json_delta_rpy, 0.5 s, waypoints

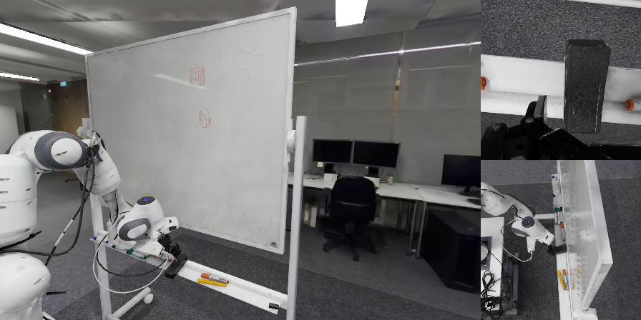R 511 -36 87, 33 1 -94, -9 100 -3, 88. Camera -181 -741 711, 89 44 -16, 44 -90 1

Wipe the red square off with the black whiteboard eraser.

{"arm": {"position": {"x": 17.5, "y": -2.7, "z": -10.1}, "rotation": {"roll": -0.2, "pitch": -1.3, "yaw": 0.5}}}
